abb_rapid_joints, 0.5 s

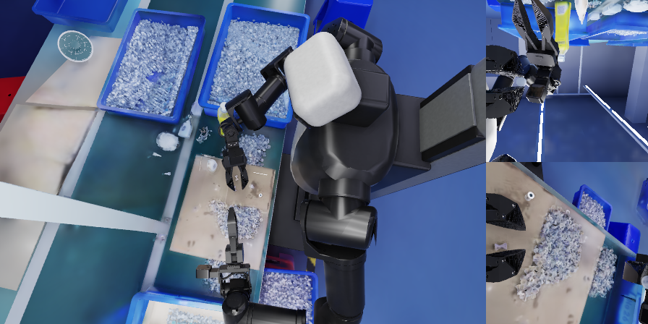R joints -27 -27 60 -118 10 39 66, 250 104 82, -23 64 -73, 93 37 4, 27. L joints 24 46 14 -95 88 76 -66, 249 212 218, 26 -93 24, -1 25 97, 13. Camera 192 299 1047, 6 -30 -95, -98 -19 0
T_ROB_R: MoveAbsJ [-27.1,-27.2,60.2,-118.2,10.2,39.2,65.6], vmax, fine, tool0;
T_ROB_R: g_MoveTo 27.2;
T_ROB_L: MoveAbsJ [23.7,45.7,14.0,-95.1,87.9,76.0,-65.9], vmax, fine, tool0;
T_ROB_L: g_MoveTo 12.6;

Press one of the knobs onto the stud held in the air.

T_ROB_R: MoveAbsJ [-33.9,-24.4,66.3,-113.8,14.9,43.1,69.9], vmax, fine, tool0;
T_ROB_R: g_MoveTo 27.4;
T_ROB_L: g_MoveTo 0.0;
